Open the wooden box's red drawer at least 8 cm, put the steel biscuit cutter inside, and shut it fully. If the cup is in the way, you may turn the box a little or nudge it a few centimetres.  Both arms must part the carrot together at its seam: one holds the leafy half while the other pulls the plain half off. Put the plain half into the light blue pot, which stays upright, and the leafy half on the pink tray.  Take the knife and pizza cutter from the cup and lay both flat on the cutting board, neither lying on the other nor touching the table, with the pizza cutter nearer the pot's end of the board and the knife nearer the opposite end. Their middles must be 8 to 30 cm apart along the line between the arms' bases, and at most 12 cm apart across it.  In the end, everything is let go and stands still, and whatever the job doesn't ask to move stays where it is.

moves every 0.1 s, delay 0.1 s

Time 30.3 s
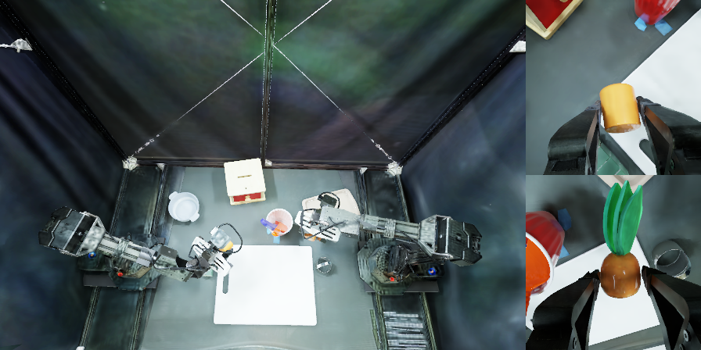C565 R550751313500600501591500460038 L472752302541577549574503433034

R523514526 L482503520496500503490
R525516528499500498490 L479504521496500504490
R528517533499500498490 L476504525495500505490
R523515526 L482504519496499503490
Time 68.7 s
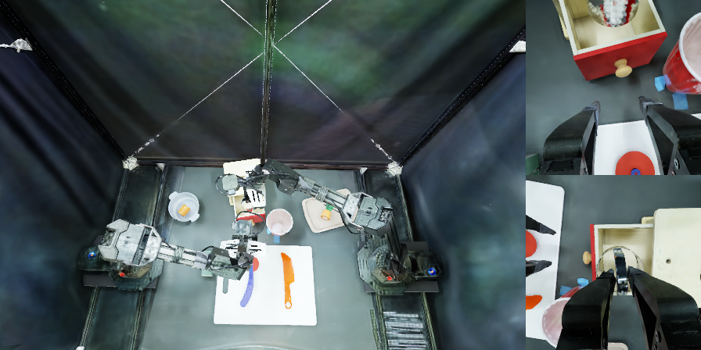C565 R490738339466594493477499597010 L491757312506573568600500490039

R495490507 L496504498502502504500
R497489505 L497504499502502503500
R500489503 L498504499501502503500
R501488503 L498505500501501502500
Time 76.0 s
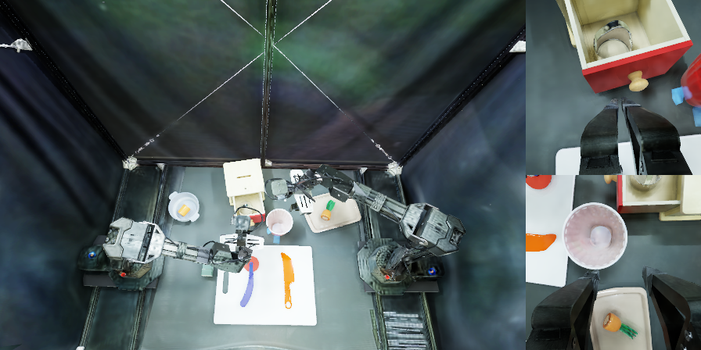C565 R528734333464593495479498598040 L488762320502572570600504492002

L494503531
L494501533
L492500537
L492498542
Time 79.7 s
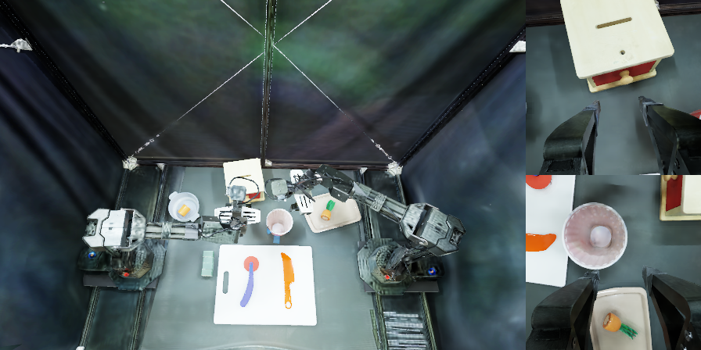C565 R528734333464593495479498598040 L485743336502572569600504493039

hold
hold
hold
hold
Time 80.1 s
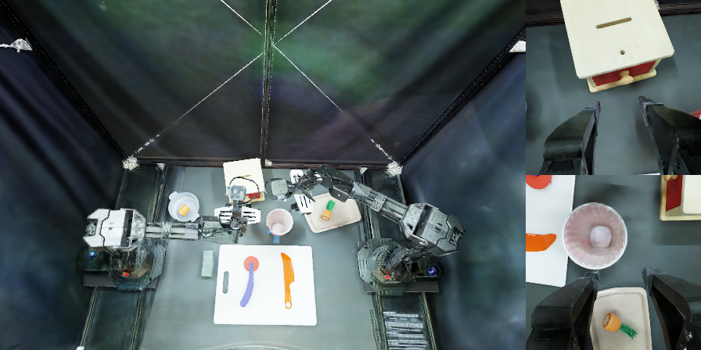C565 R528734333464593495479498598040 L485743336502572569600504493039

hold
hold
hold
hold
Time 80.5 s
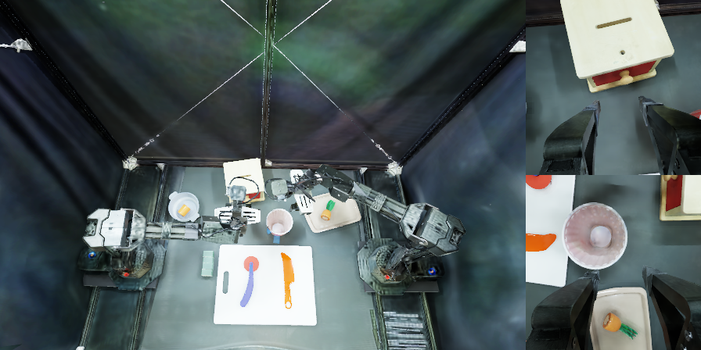C565 R528734333464593495479498598040 L485743336502572569600504493039

done
